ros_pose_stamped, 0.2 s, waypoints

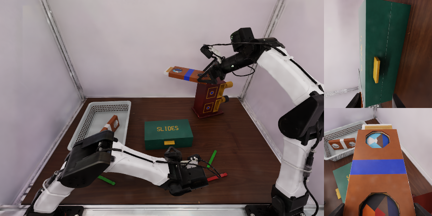R 429 -170 346, 35 73 -58, 90 -44 0, 79. L 220 -35 81, 95 4 -32, -31 -9 -95, 39. Camera -176 10 659, 77 0 -63, 0 -100 0
right_pose: {position: {x: 0.4287, y: -0.1704, z: 0.3458}, orientation: {x: -0.753, y: -0.471, z: -0.389, w: 0.245}}
right_gripper: {position: 0.0787}
left_pose: {position: {x: 0.2199, y: -0.0347, z: 0.0806}, orientation: {x: -0.607, y: 0.538, z: -0.423, w: 0.404}}
left_gripper: {position: 0.0385}

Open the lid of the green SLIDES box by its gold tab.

right_pose: {position: {x: 0.4267, y: -0.1706, z: 0.3466}, orientation: {x: -0.753, y: -0.471, z: -0.389, w: 0.244}}
right_gripper: {position: 0.0374}
left_pose: {position: {x: 0.2317, y: -0.0294, z: 0.0784}, orientation: {x: -0.587, y: 0.537, z: -0.416, w: 0.441}}
left_gripper: {position: 0.0380}
